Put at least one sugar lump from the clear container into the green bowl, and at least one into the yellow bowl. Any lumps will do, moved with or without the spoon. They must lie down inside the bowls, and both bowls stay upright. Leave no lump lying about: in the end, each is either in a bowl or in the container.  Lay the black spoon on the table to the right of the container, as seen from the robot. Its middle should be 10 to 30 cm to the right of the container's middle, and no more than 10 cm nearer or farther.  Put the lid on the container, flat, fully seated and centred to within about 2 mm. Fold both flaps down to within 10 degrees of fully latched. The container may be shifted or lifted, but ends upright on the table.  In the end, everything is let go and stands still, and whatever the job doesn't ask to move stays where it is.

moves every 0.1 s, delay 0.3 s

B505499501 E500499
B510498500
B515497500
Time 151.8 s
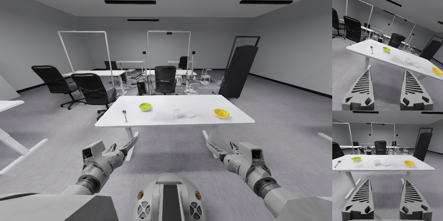C533 R573608331501539592600498500119e550563171 L445607335504537593594467509119e455564172 E500533

B519495500
B521494500
B521494500
B521494500
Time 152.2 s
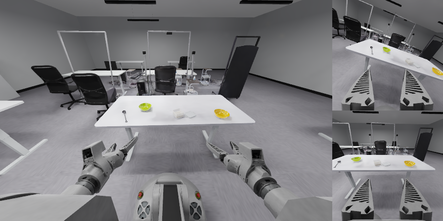C533 R573608332501539592600498500119e550563172 L446607336504537593594467509119e455564173 E500533

B521494500
B521494500
B521494500
B521494500
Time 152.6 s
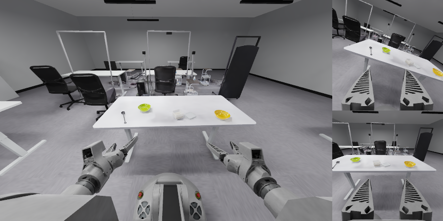C533 R572608335500539592600498501119e551564174 L444607337503537593594467510119e456564174 E500533

B521494500
B522494500
B522494500
B522493500
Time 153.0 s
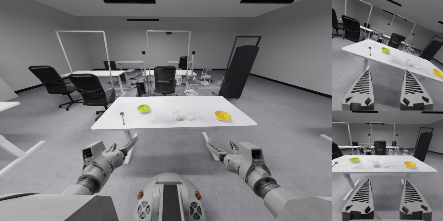C533 R572608335501539592600498500119e549563174 L444607338504537593594467509119e455564175 E500533

B522493500
B521493500
B521494500
B521494500
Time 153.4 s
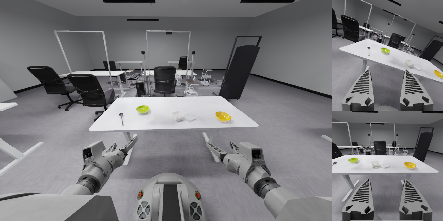C533 R572605336500539592600498500119e550560175 L444604339503537593594467510119e455561176 E500533

B521494500
B521494500
B521494500
B521494500
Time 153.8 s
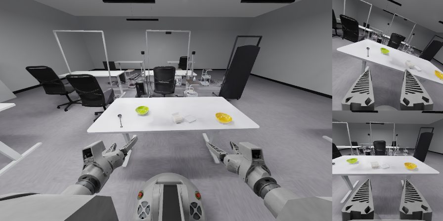C534 R572609335500539592600498501119e551564174 L444608337503537593594467510119e457564174 E500533

B522494500
B522494500
B522494500
B522494500
